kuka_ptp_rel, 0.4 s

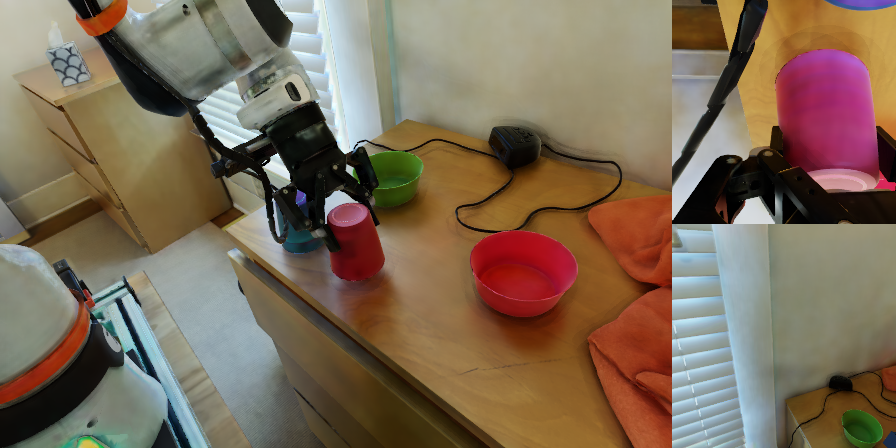R joints -19 2 34 -155 -51 136 145, 353 -3 71, 0 -54 -84, 100 6 -3, 66. Camera 117 -385 434, 39 69 -61, 79 -59 -17

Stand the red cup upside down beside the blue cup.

PTP_REL {A1 0.14, A2 1.42, A3 -0.50, A4 0.33, A5 -1.81, A6 0.23, A7 1.29}
GRIP(25.6)
